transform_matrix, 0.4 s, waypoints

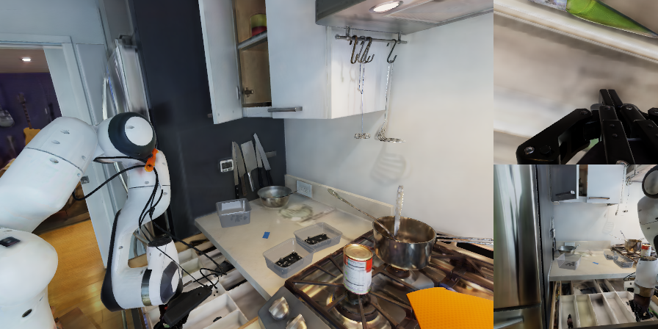R 317 40 -135, -1 0 -100, -100 6 1, 3. Camera 6 -579 580, 75 62 -25, 62 -78 -9
matrix: -0.062 -0.998 -0.008 0.317 -0.998 0.062 0.003 0.040 -0.003 0.008 -1.000 -0.135; gripper: 0.003

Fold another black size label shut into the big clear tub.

matrix: -0.079 -0.997 0.001 0.374 -0.997 0.079 0.008 0.060 -0.008 0.000 -1.000 -0.034; gripper: 0.000
